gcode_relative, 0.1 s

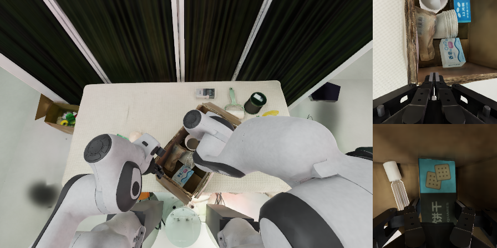R 409 -136 40, 5 -36 -93, -50 -81 29, 46. L 246 103 181, -1 -25 -97, -57 -79 21, 1. Camera 178 -16 864, 36 3 -93, 6 -100 -1

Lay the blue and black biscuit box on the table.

T1 G91 G1 X-0.1 Y0.1 Z9.1 A-0.1 B0.2 C0.0 S29.9
T2 G91 G1 X0.0 Y0.0 Z0.0 A0.0 B0.0 C0.0 S0.0
